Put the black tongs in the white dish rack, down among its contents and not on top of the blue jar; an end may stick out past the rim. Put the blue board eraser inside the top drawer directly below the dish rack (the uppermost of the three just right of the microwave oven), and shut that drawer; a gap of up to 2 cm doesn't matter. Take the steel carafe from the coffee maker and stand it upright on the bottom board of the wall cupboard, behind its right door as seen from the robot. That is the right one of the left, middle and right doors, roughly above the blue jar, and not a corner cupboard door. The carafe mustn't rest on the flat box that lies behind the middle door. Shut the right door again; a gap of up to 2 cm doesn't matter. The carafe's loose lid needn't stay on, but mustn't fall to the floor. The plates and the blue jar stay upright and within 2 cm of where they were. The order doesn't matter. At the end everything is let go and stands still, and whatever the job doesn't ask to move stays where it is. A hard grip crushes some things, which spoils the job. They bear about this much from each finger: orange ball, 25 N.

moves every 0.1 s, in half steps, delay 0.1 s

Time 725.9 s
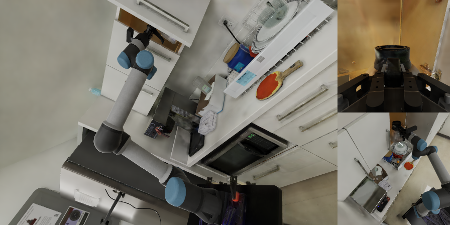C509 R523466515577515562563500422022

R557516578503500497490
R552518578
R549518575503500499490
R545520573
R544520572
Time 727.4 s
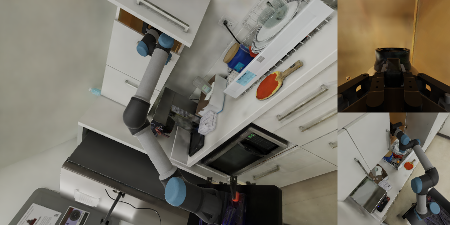C509 R543472545578510562563500422022

R504520506498500504528
R504518506499500502518
R503514503499500502505
R504510502
R504508502
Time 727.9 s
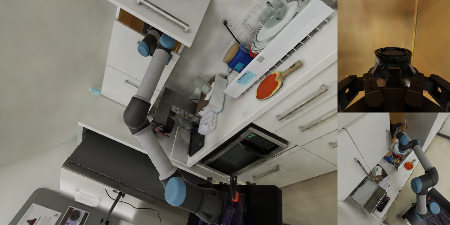C509 R543474546577511562563500422050

R502504501
hold
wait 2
R482496482
R461494464
R441490443
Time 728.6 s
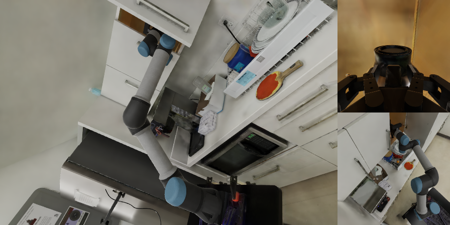C509 R541475545577512562563500422050

R434484434498500499500
R430486413494498504500
R427492398490496509500
R424498380488494514500
R421500372486492518500
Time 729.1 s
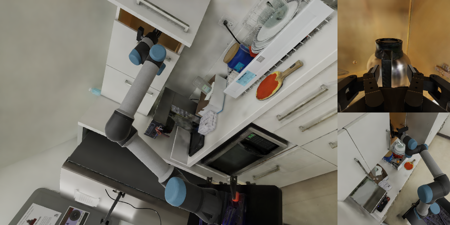C509 R527474527576518563564500423050

R422502364484492517500
R427504363484490517500
R435508360484488513460
R439510360484484513460
R447514357485482511460
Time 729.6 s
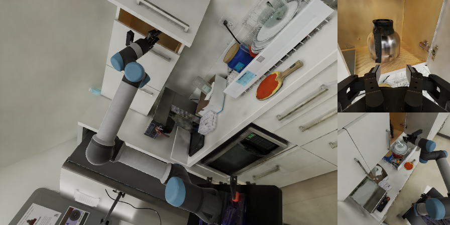C509 R511477497567536565570500429039

R450514356486482512469
R455518353486482512485
R454518355485480511494
R465518355485478509500
R473514357485476509500
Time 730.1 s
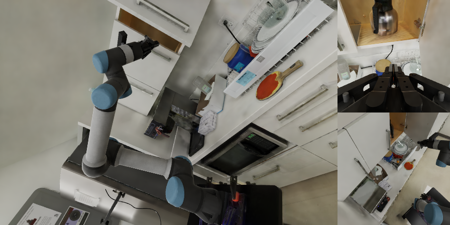C509 R501482464552550569580500440001

R517506375486470507500
R553500392487464505499
R596496425490460502499
R610494444493462501499
R607502477496468500499
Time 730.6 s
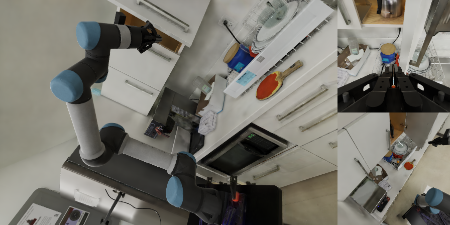C509 R510484439530559575593501463001

R594512493496474498499
R557526519498484499499
R533528531498492499499
R508520527
R504508512
